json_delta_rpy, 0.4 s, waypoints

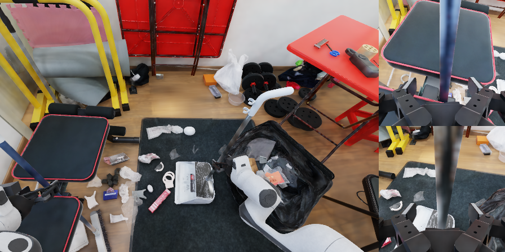R 511 -108 384, 77 13 -62, 16 -99 -1, 81. L 411 591 549, 72 -4 -69, 6 -99 12, 81. Camera 153 220 1197, 57 -20 -80, -17 -98 12

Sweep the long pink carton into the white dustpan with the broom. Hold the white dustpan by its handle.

{"right": {"position": {"x": 1.8, "y": -1.2, "z": 0.0}, "rotation": {"roll": 1.0, "pitch": -0.1, "yaw": -1.4}, "grip": 0.27}, "left": {"position": {"x": 2.3, "y": -4.3, "z": -4.3}, "rotation": {"roll": 0.6, "pitch": -0.2, "yaw": -1.1}, "grip": 0.24}}
